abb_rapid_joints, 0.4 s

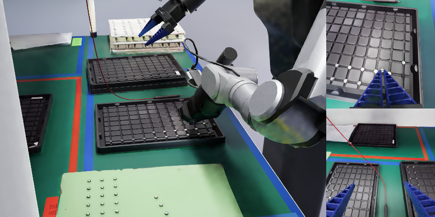R joints 34 -45 -33 -140 -61 50 -89, 328 -386 230, 81 11 -58, 12 -99 -2, 103. L joints -39 28 -74 -110 25 46 78, 218 -136 43, 15 -69 -71, -98 -20 -1, 7. Camera 467 914 616, -14 -89 -44, -99 15 0
T_ROB_R: MoveAbsJ [33.9,-45.2,-32.8,-139.8,-61.1,49.6,-88.5], vmax, fine, tool0;
T_ROB_R: g_MoveTo 103.4;
T_ROB_L: MoveAbsJ [-39.0,28.3,-73.8,-110.0,25.2,46.1,78.2], vmax, fine, tool0;
T_ROB_L: g_MoveTo 7.1;

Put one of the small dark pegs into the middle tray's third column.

T_ROB_L: MoveAbsJ [-39.3,24.2,-75.1,-107.0,24.4,46.6,78.4], vmax, fine, tool0;
T_ROB_L: g_MoveTo 0.0;
